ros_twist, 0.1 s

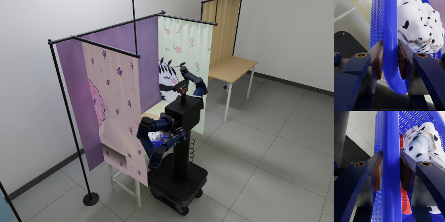R 110 -11 150, 5 75 -66, 68 46 57, 17. L 39 150 157, 76 -19 -62, 44 -54 71, 17. Camera -1039 1511 1625, 51 -66 -55, -79 -61 0

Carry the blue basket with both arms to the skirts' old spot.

right_twist: {linear: {x: 0.004, y: -0.004, z: -0.001}, angular: {x: -0.02, y: -0.02, z: -0.02}}
right_gripper: {position: 0.000}
left_twist: {linear: {x: 0.008, y: -0.010, z: -0.001}, angular: {x: 0.02, y: -0.05, z: -0.05}}
left_gripper: {position: 0.000}
